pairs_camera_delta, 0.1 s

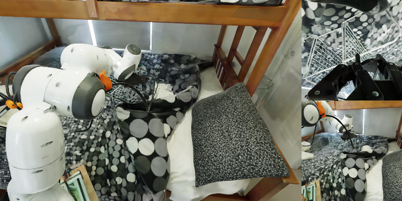R -171 -117 1046, -28 36 89, -89 26 -38, 35. Camera 906, 0 -76 -65

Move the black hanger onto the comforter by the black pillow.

position x=+1 y=-1 z=-2 rotation rx=+0.0 ry=+0.5 rz=+0.5 grip=-34
